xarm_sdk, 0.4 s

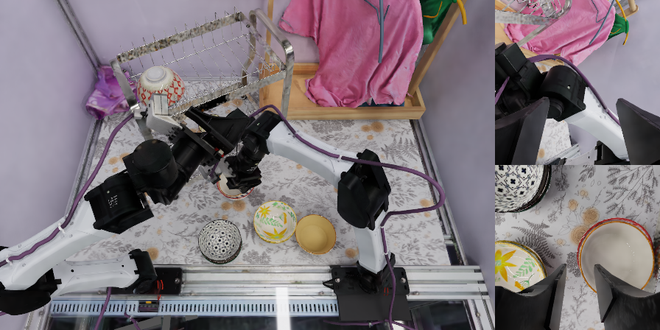R 232 47 134, -25 44 -86, 88 48 0, 32. L 205 50 440, 87 -49 -2, -25 -47 85, 75. Camera -181 12 965, 50 1 -87, 0 -100 -1
right.set_servo_cartesian([231.6, 46.6, 134.2, -179.8, -30.6, 118.7])
right.set_gripper_position(300)
left.set_servo_cartesian([205.3, 50.1, 440.4, 91.3, -31.8, 59.8])
left.set_gripper_position(690)

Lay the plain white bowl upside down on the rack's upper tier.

right.set_servo_cartesian([230.0, 48.1, 121.0, -178.1, -30.8, 118.7])
right.set_gripper_position(305)
left.set_servo_cartesian([170.5, 29.6, 429.9, 88.7, -3.3, 59.9])
left.set_gripper_position(723)
